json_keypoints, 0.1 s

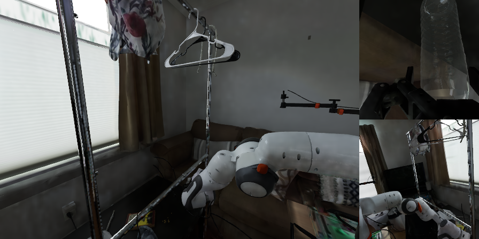R 729 -250 132, 54 -44 -71, 63 78 0, 73. Camera 271 507 807, 58 -79 -17, -81 -59 -1
{"arm": {"points": [664.2, -196.6, 217.5, 700.2, -285.7, 132.1, 758.6, -214.0, 131.9]}}

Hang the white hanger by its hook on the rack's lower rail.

{"arm": {"points": [663.9, -195.9, 217.4, 700.8, -285.2, 132.7, 758.8, -213.5, 132.5]}}
